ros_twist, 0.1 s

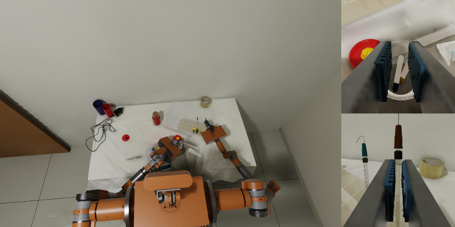R 589 -310 93, 95 30 -4, 30 -95 -1, 6. L 460 -86 39, 48 -62 -62, -79 -61 -1, 15. Camera -94 -11 1376, 52 -2 -85, -8 -100 -2

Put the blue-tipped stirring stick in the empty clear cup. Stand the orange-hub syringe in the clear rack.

right_twist: {linear: {x: -0.001, y: 0.000, z: -0.038}, angular: {x: 0.00, y: 0.00, z: 0.00}}
right_gripper: {position: 0.001}
left_twist: {linear: {x: 0.000, y: 0.000, z: 0.000}, angular: {x: 0.00, y: 0.00, z: 0.00}}
left_gripper: {position: 0.014}
